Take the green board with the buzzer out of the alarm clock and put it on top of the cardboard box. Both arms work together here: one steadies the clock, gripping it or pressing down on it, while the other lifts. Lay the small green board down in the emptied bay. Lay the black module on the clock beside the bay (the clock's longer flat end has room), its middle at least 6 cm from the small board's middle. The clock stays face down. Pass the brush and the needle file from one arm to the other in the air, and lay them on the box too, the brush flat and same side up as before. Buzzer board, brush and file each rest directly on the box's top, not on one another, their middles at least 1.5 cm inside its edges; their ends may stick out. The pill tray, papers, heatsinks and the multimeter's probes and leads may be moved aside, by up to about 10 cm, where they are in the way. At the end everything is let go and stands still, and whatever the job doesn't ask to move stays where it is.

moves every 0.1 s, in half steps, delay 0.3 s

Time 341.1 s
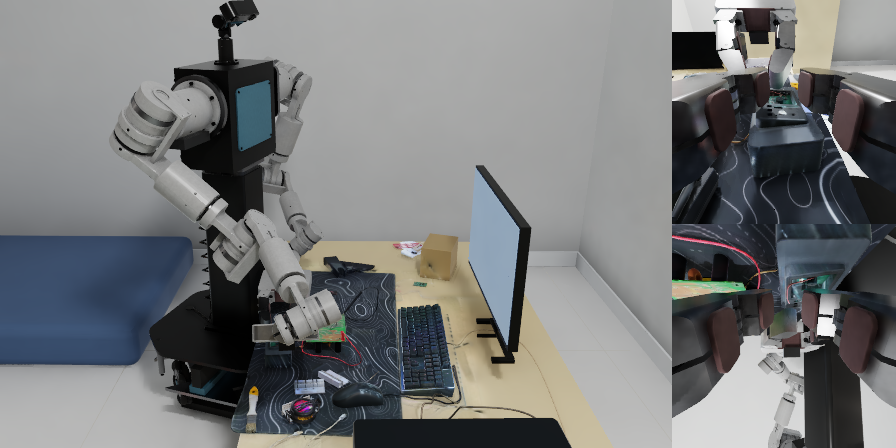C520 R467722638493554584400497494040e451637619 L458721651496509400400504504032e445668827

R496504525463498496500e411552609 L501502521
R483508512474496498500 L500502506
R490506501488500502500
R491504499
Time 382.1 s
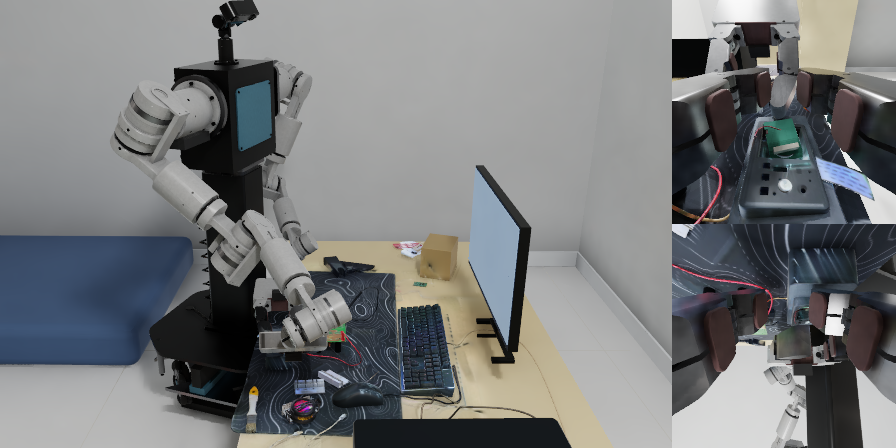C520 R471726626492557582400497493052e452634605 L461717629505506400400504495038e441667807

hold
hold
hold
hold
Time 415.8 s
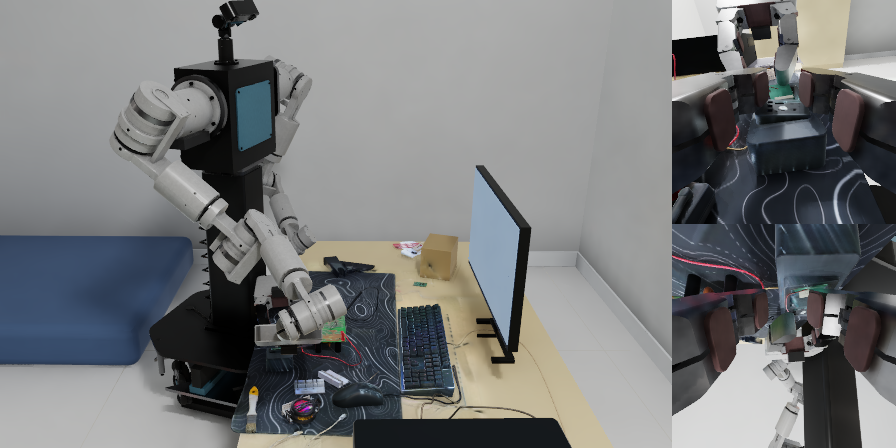C520 R468724631492557582400497492050e452636612 L459723644505509401401513497043e435667819

hold
hold
R501502497
R501502497
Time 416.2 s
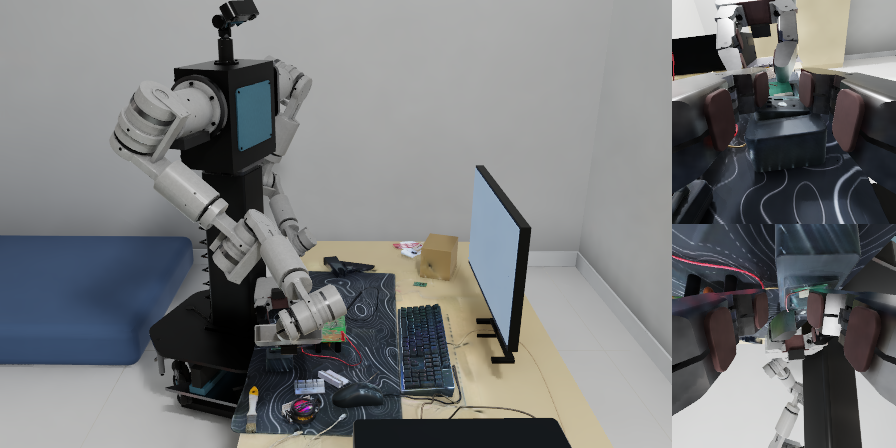C520 R468724631492557582400497492050e452636612 L459724644504509400401513497044e435667818

R501500496
R502500495
R502500495
R503500497
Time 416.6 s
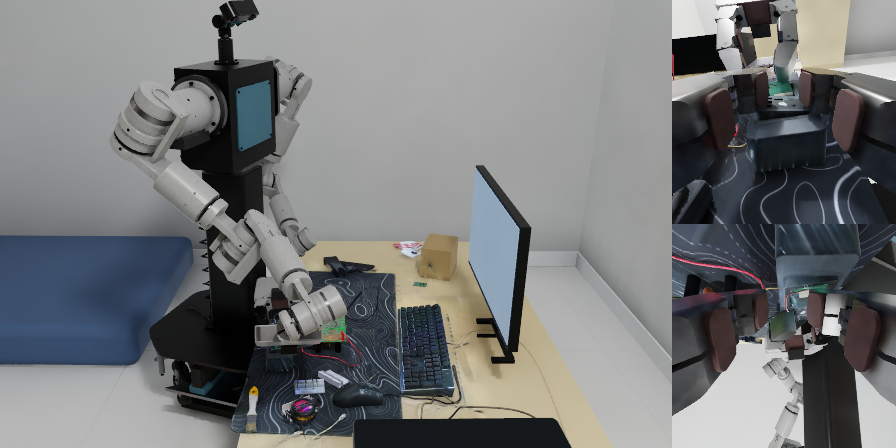C520 R468724630491556582400497492050e452636612 L459724644504509400401513497044e435667818

R503502497
R501502496
R501500496
hold
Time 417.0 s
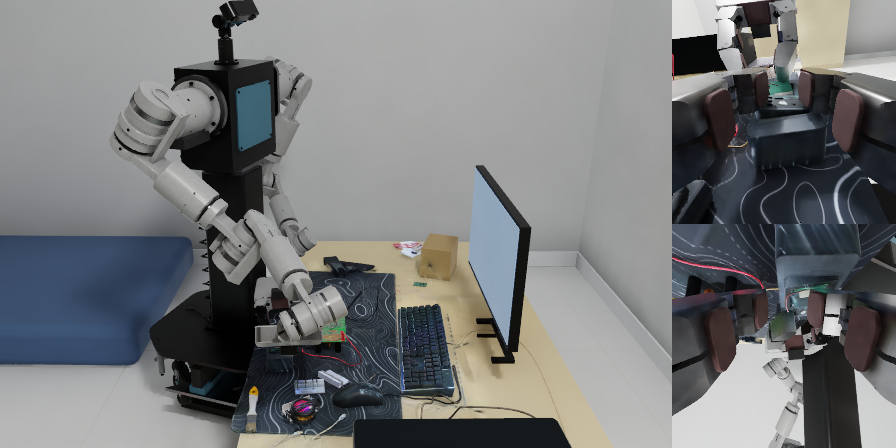C520 R468724630491556582400496492051e452636611 L459724644504509400401513497044e435667817

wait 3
L500502500
L500504500
L500506500
L500506500
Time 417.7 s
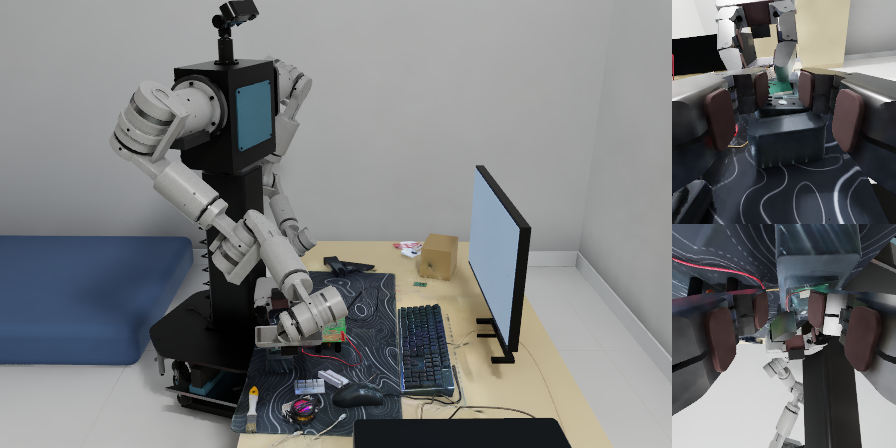C520 R468724629491556582400496492051e452636610 L459724644504509400401513497044e435667817

L501504502
L501502504
L499502504
L499502504
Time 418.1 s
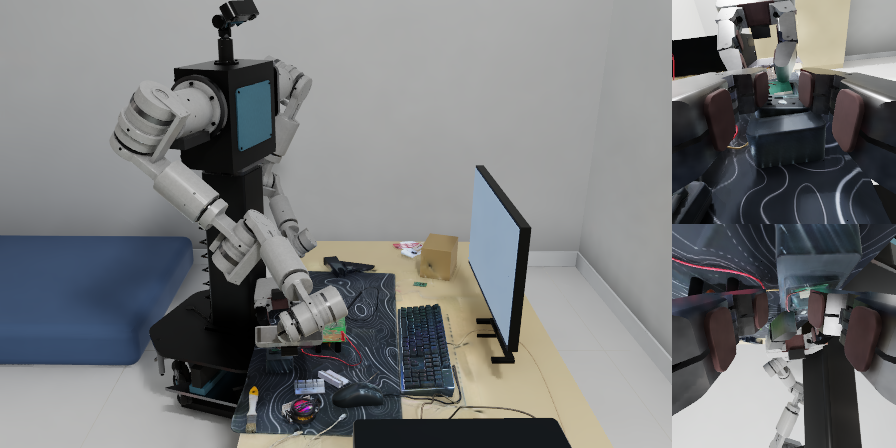C520 R468724629492557582400496492051e452636610 L459724644505508400401513497044e435667817

L500502506
L500502506
L500502506
L500502506
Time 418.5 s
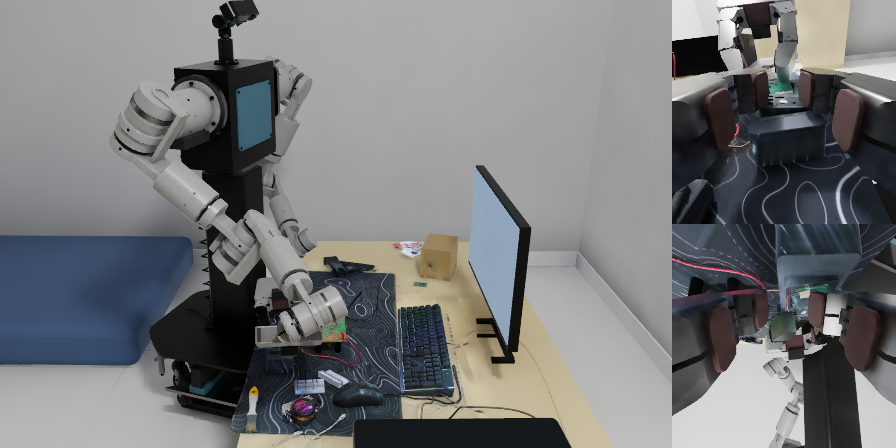C520 R468724629492557582400496492051e452636610 L459724644505508400401513497044e435667817

L499502504500502500500
L498502505
L499502504
L499502504
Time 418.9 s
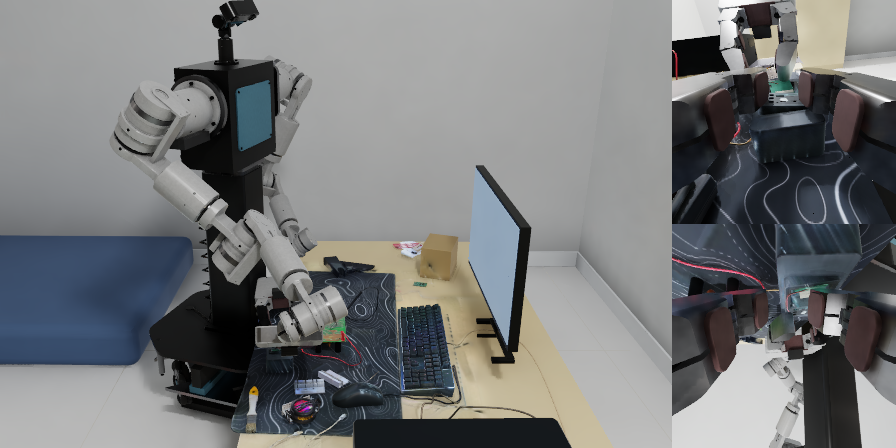C520 R468724629492557582400496492051e452636610 L459724645504508400401513497044e435667818

hold
hold
hold
hold
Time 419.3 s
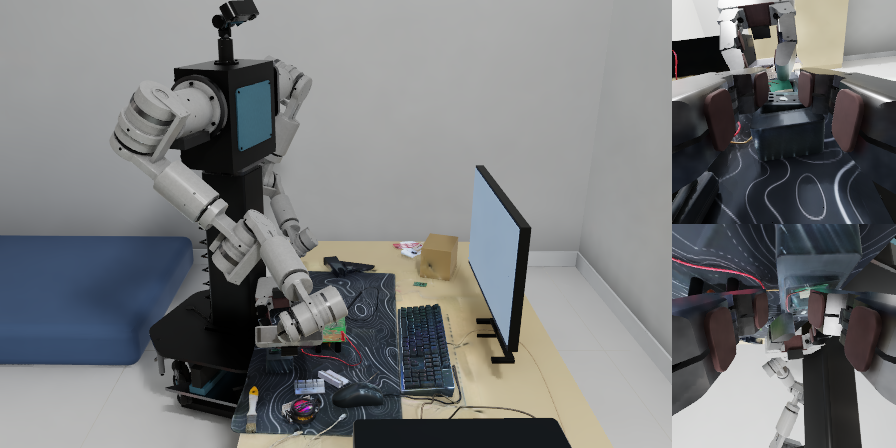C520 R468724629492557582400496492051e452636610 L459724646504508400401513497044e436667819

R501502497
hold
R501500496
R501500496
R501500496
R501500496
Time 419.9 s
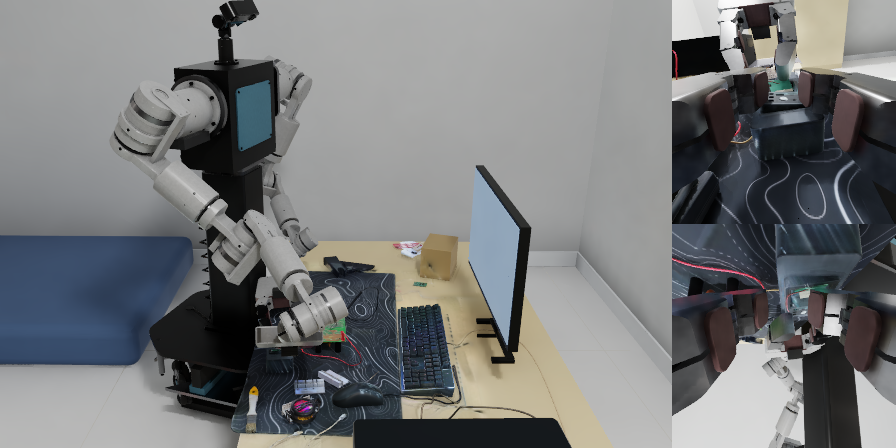C520 R468724629491556582400496492051e452636610 L459724646504508400401513497044e436667819

R501500496
hold
hold
hold
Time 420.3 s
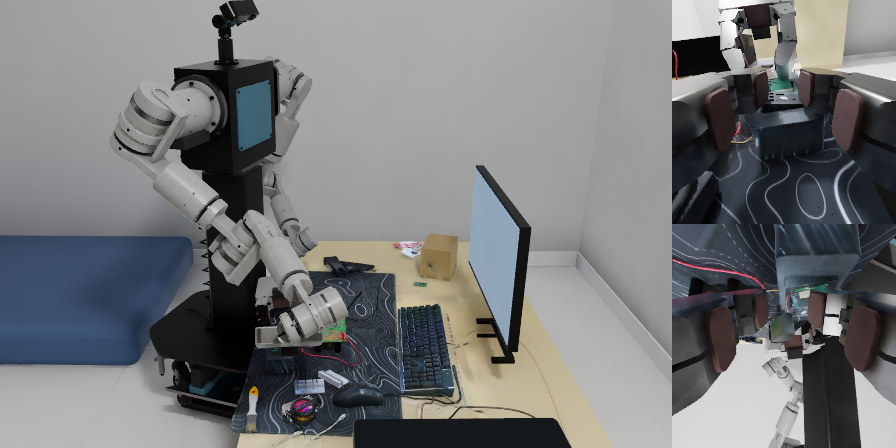C520 R468724629491556582400496492051e452636609 L459724646504508400401513497044e436667819

hold
L499504503
L500506500
L500508500
L500508500
L500506500
hold
L500500500500500500500
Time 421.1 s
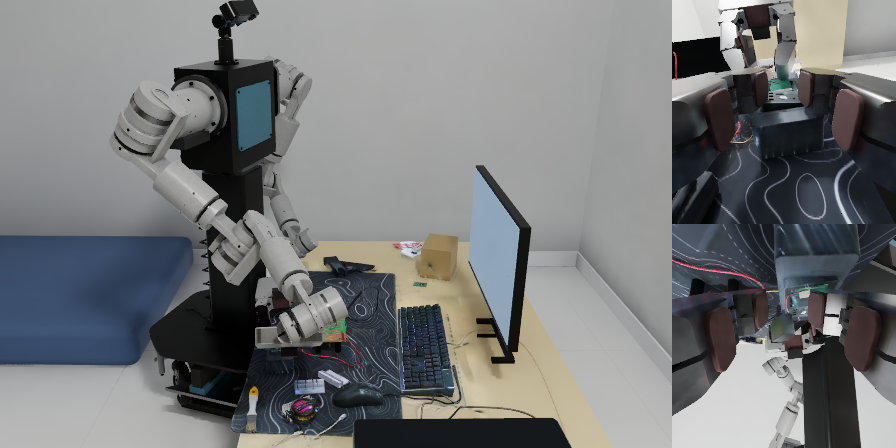C520 R468724628491556582400496492051e452636609 L459724646504507400401514497044e436667818

L500500500
L502494499
L499494498
hold
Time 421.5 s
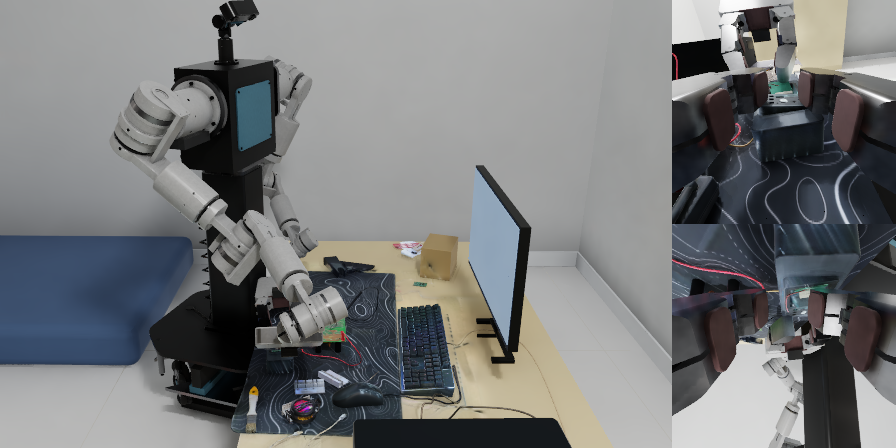C520 R468724628491556582400496492051e452636609 L459724646504507400401514497044e435667818

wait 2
L499500498
L499502496
L501504496
L501504496
L500504494
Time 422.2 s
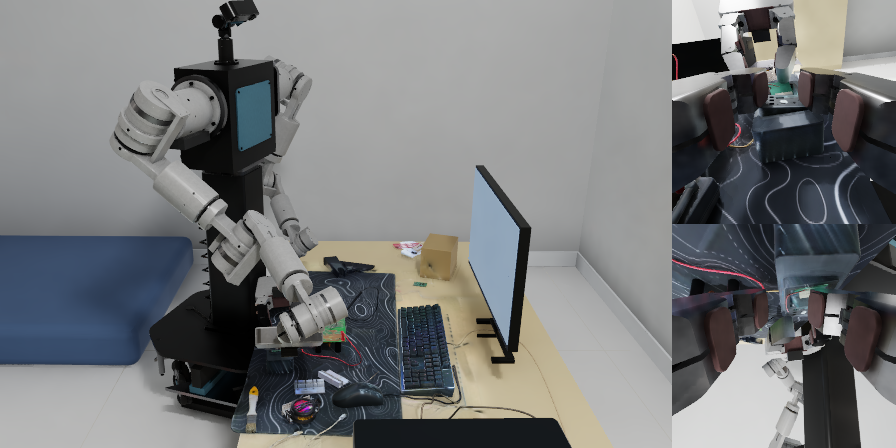C520 R468724628491556582400496492051e452636609 L459723646503507400401514498044e436667818

L500504494
L500504494501500502500
L500504494
L500504494
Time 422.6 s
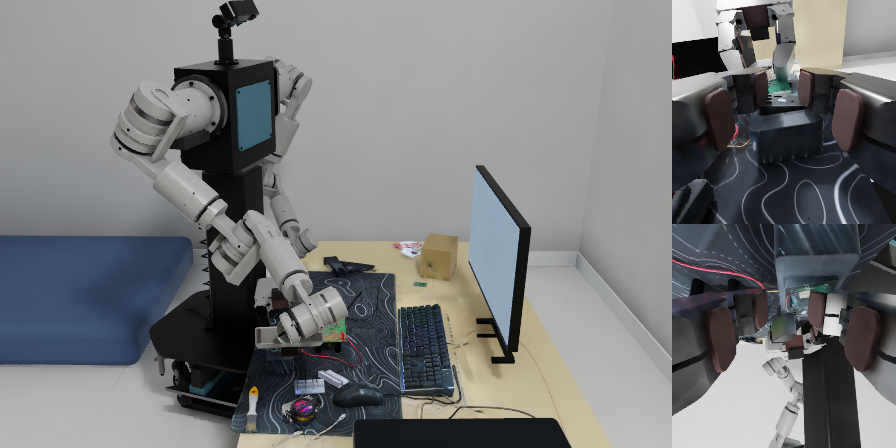C520 R468724628491556582400496492051e452636609 L459724645503507400401514498044e436667817

L501504496
hold
hold
hold
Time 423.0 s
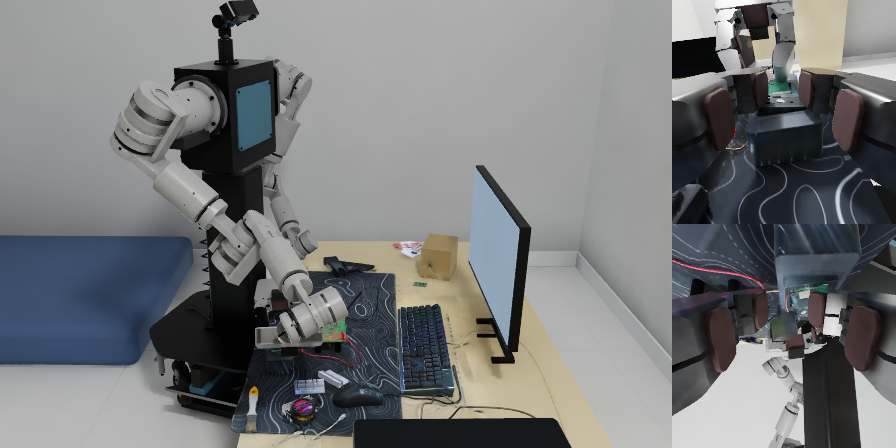C520 R468724628491557582400496492051e452636609 L459724643503507400401513498044e436667815

R500498500
hold
hold
R499500498
R501498497
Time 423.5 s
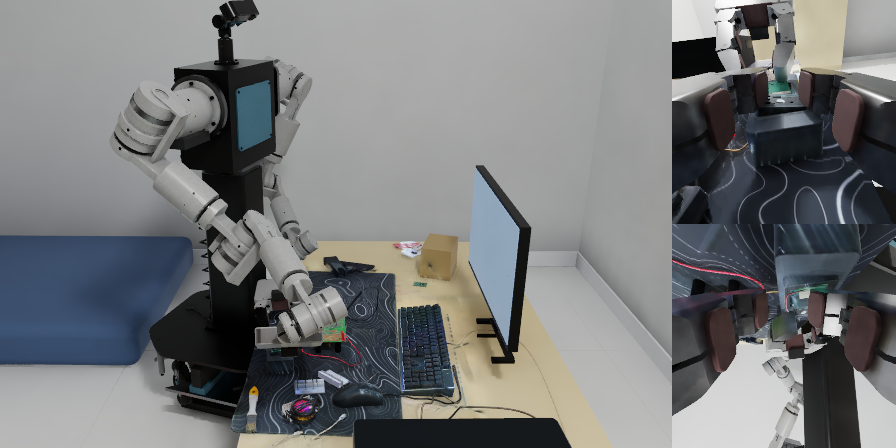C520 R468724628492557582400497492051e452636609 L459724643503507400401513498044e436667815

hold
R499500498
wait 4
R499500498
R499498498
R501498497
hold
hold
R501500497
hold
R501498497
R501498497
hold
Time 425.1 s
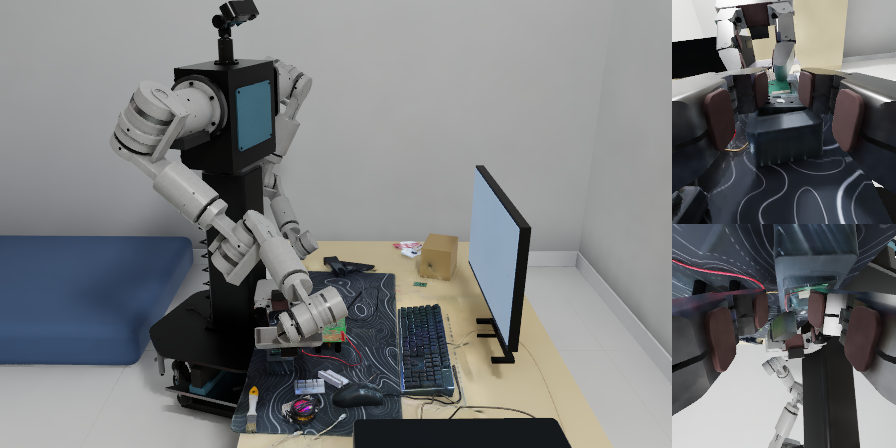C520 R468724627492557582400497492051e452635608 L459724643503507400401513498044e436667815

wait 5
R501500497
hold
R501500497
hold
R501500497
R501500497
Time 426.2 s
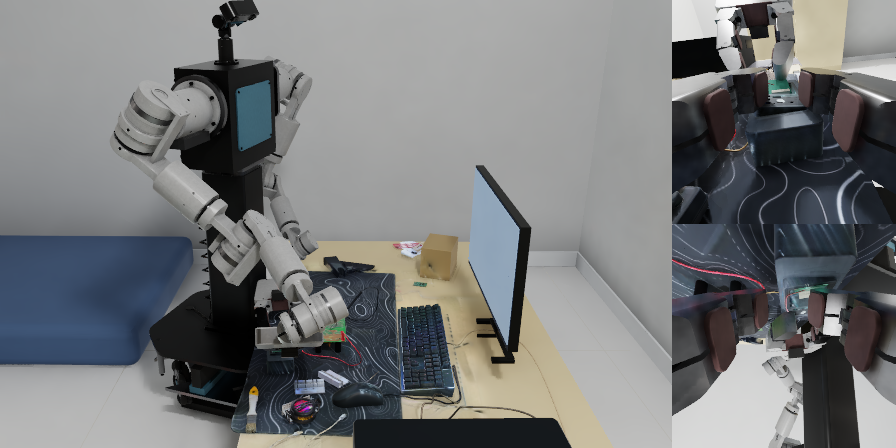C520 R468723626492557582400497492051e452635608 L459724643503507400401513498044e436667815

R501498497
R501500497
R501500497
hold
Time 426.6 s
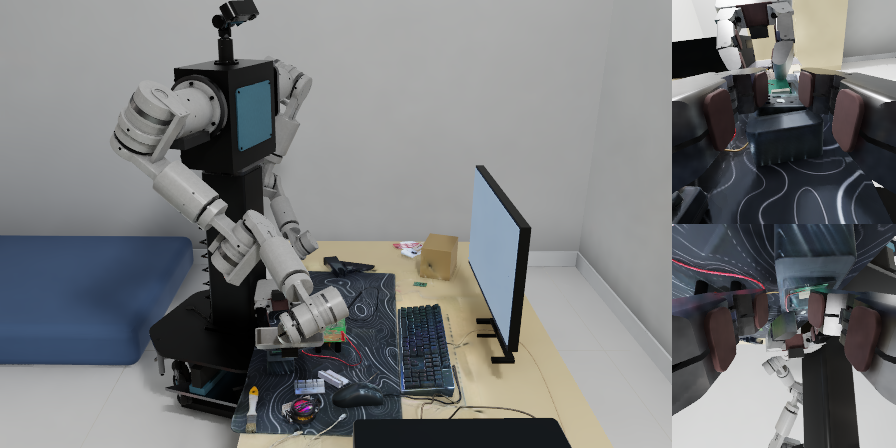C520 R469723626491557582400497492051e452635607 L459724643503507400401513498044e436667815

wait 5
R500502500
hold
R499502498
hold
hold
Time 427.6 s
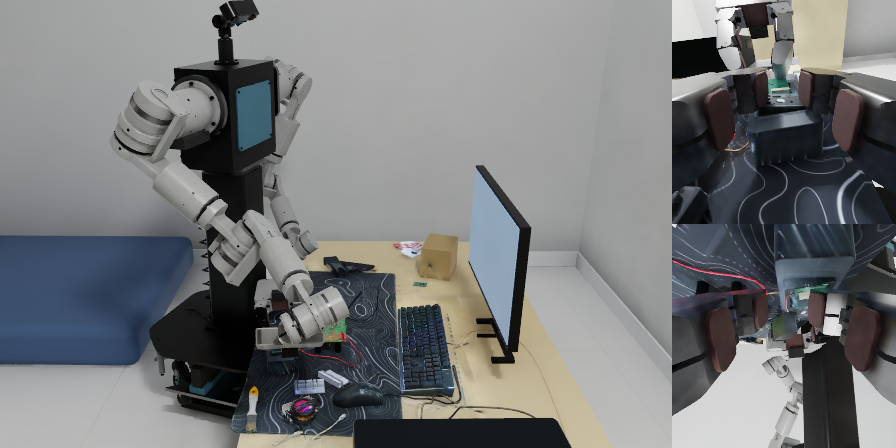C520 R469723626491557582400497492051e452635607 L459724643503507400401513498044e436667815

R501502497
hold
hold
hold
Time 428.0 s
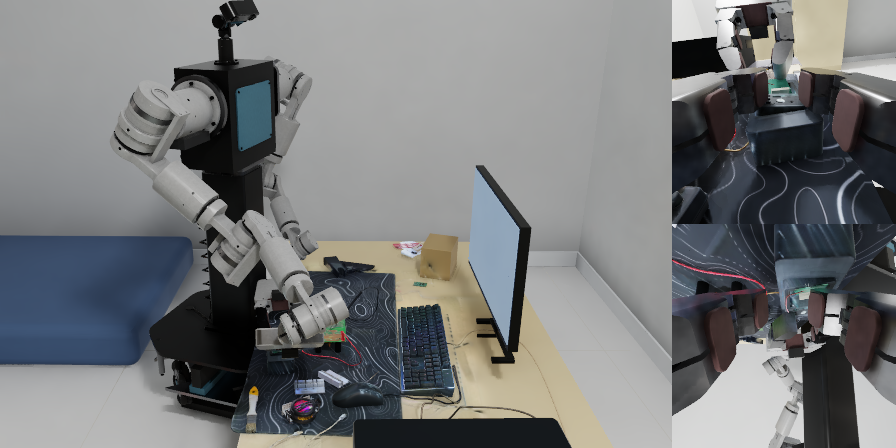C520 R469723626491556582400496492051e452635606 L459724643503507400401513498044e436667815

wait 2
R500498500
hold
R501500497
hold
R501500497
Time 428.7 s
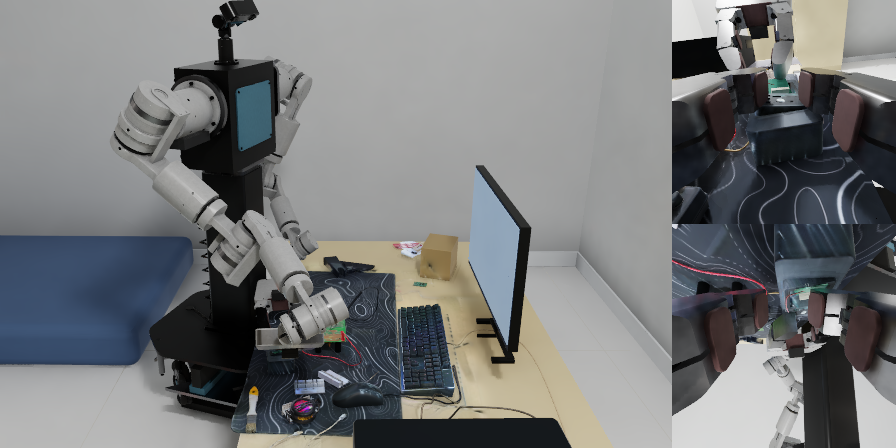C520 R469723626492557582400496492051e452635606 L459724643503507400401513498044e436667815

R501500496
hold
hold
R499500498
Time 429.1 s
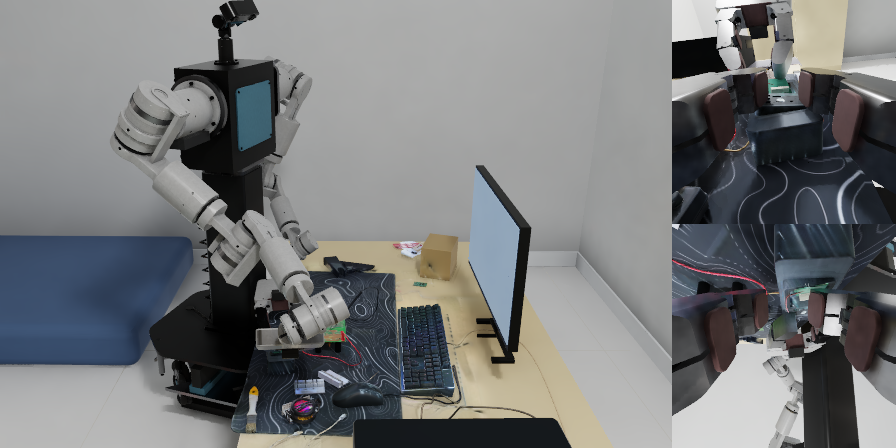C520 R469723625491557582400497492051e452635606 L459724643503507400401513498044e436667815

hold
hold
hold
hold
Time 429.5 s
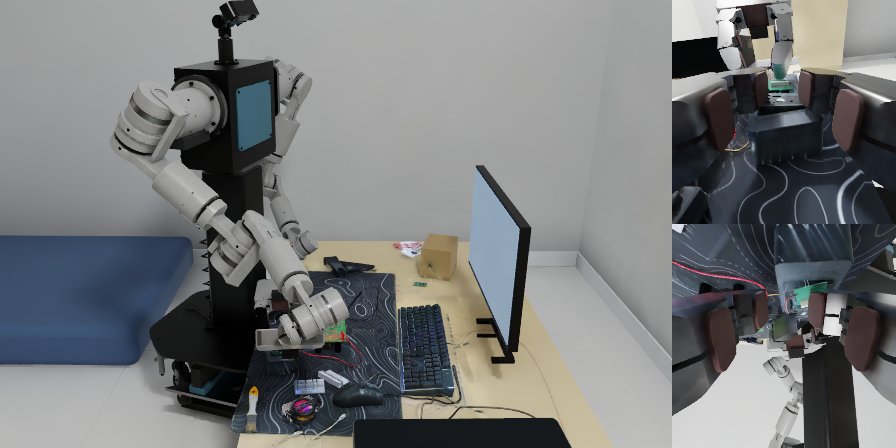C520 R469723624492557582400497492051e452635605 L459724643503507400401513498044e436667815

hold
hold
R500502500
hold
R501500497
R499502498
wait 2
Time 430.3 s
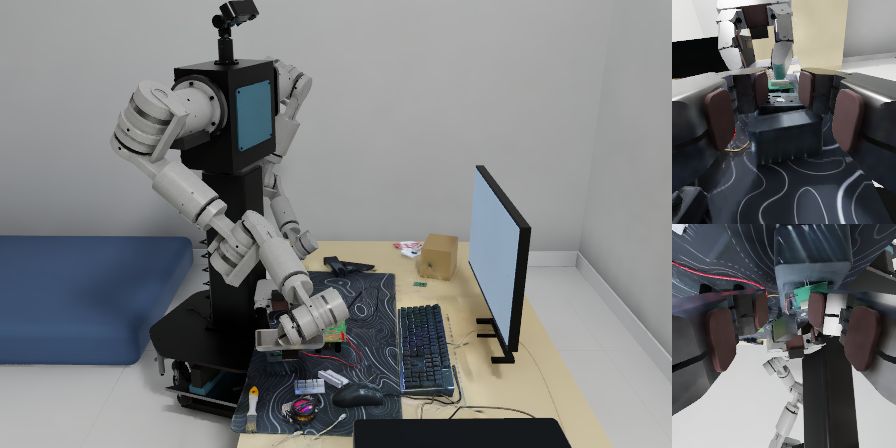C520 R469724624492557582400497492051e452635605 L459724643503507400401513498044e436667815

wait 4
R502500499
R502498499
hold
R499500498
R499500498
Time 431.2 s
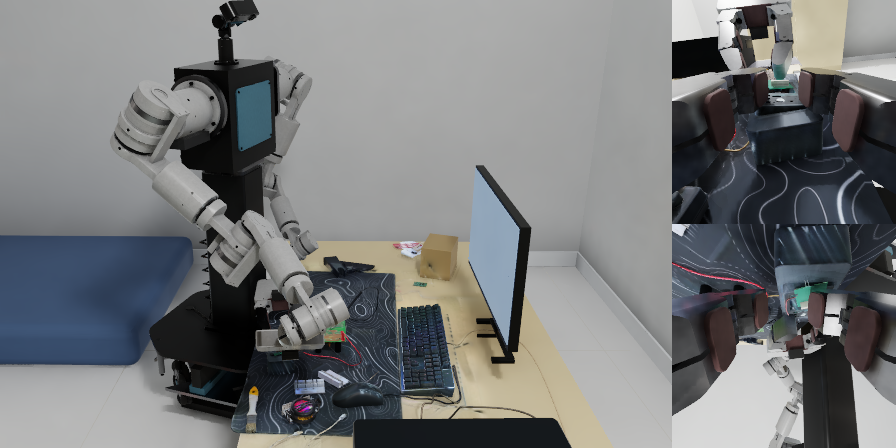C520 R469724624492557582400497492051e452634605 L459724643503507400401513498044e436667815

R501498497
hold
R501500497
hold
R499500498
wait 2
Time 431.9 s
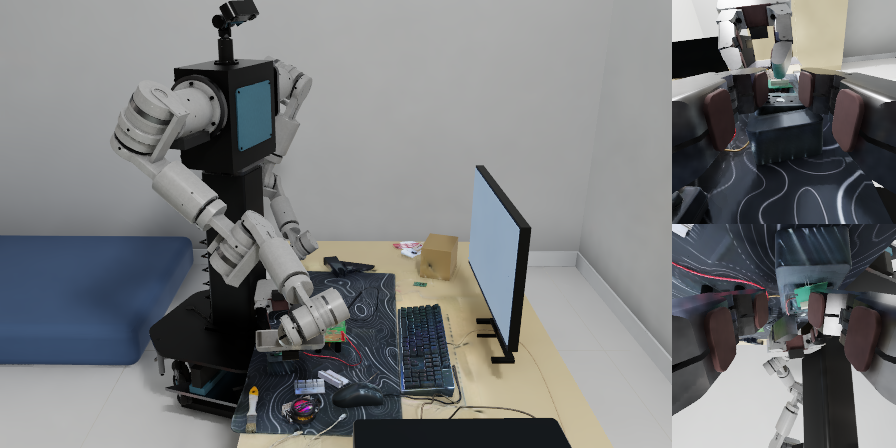C520 R469724624492557582400497492051e452634604 L459724643503507400401513498044e436667815

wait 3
R499502498
hold
hold
R500502500
hold
R500502500
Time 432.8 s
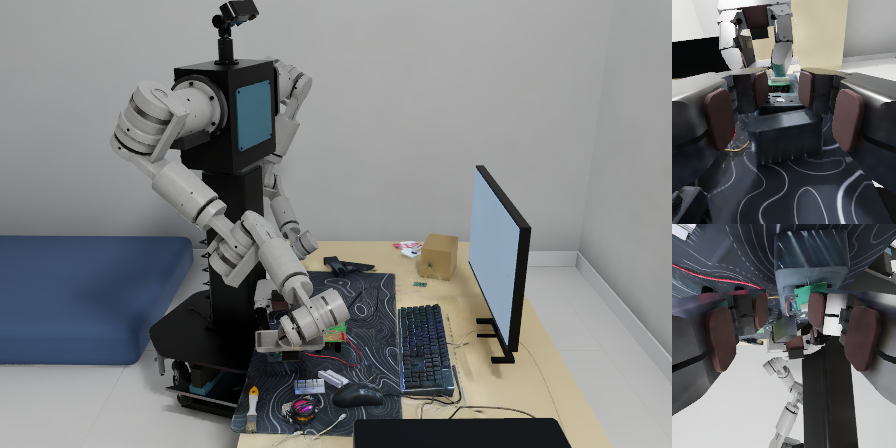C520 R469724623491557582400497492051e451634604 L459724643503507400401513498044e436667815

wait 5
R500502500
R500504500
hold
hold
hold
R500504500
R500504500
hold
hold
hold
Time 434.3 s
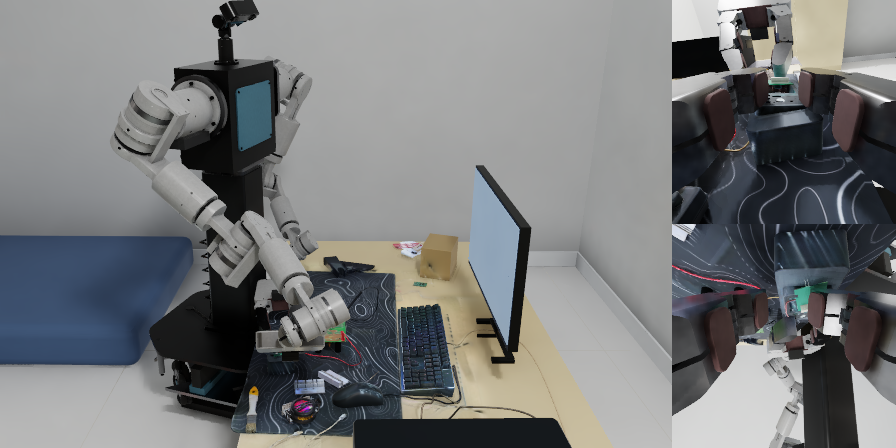C520 R469724623491557582400496492051e451634603 L459724643503507400401513498044e436667815

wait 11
L500492500
L500486500
L499482498
L498482494
L500484481500500500511
L501486468499500498511
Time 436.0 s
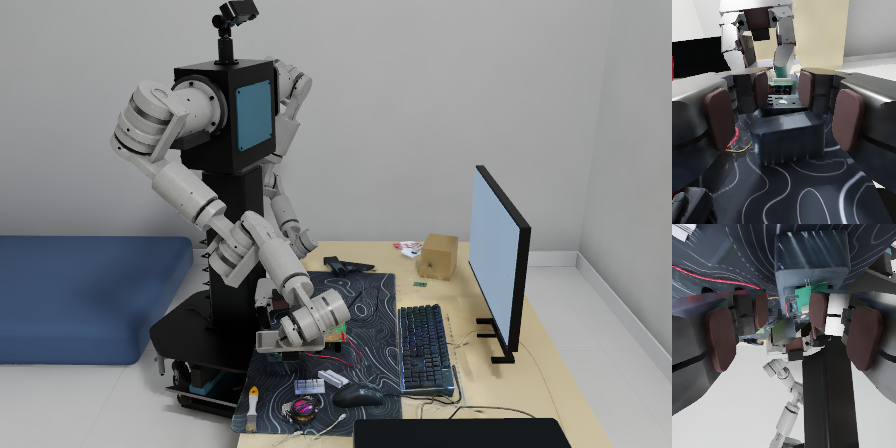C520 R469724623491557582400496492051e451634603 L459723643504507400401513497044e436667816

L502490463499500498506
L503494465499498498500
L503496465501496497500
L505498465502494499500
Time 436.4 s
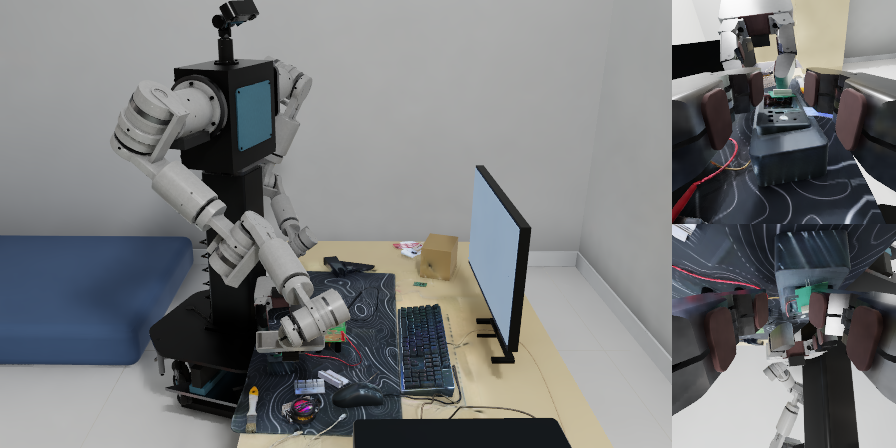C520 R469724623491557582400496492051e451634603 L459720639504507400401513497056e437667814

L506500468
L501500472500496500500
L501504485e485492476
L501506496
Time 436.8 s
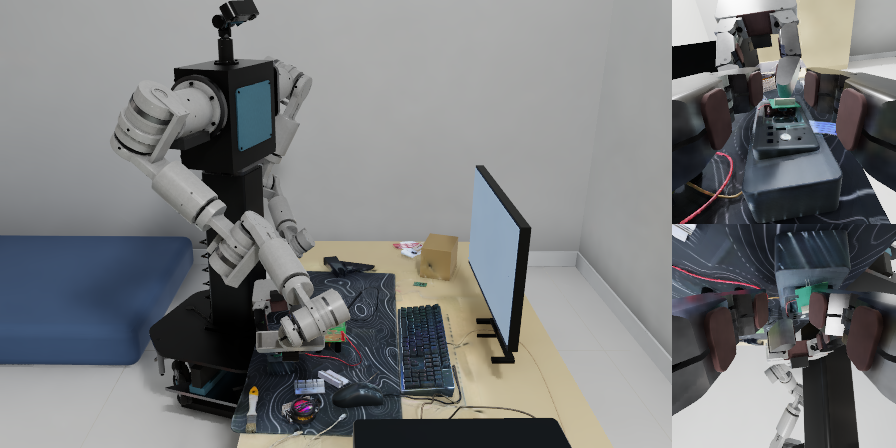C520 R469724623491557582400496492051e451634603 L460720632507508401401514495057e435666808

L502508499
L502506499
hold
hold
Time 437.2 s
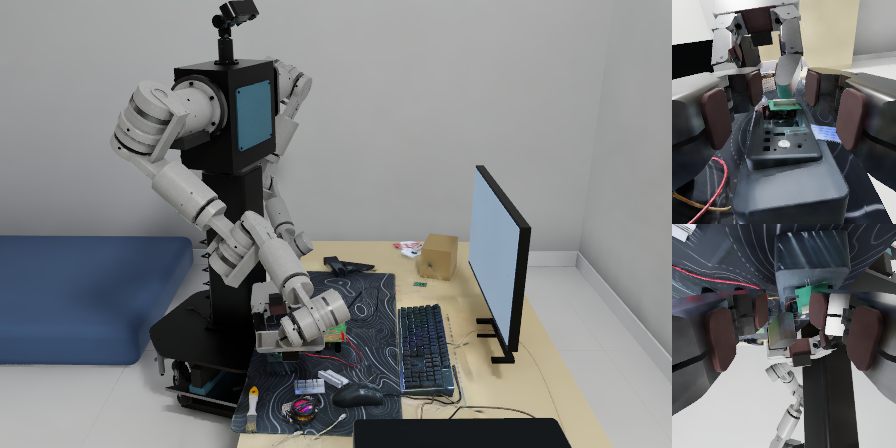C520 R469724623491557582400496492051e451634603 L460721629508508401401514493057e434665803

hold
hold
hold
hold
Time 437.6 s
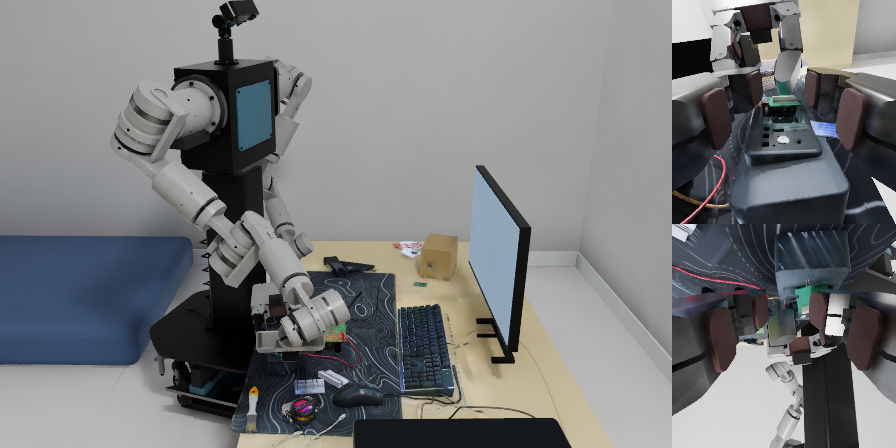C520 R469724623491557582400496492051e451634603 L460722629508508401401514493057e434665803

hold
hold
hold
hold
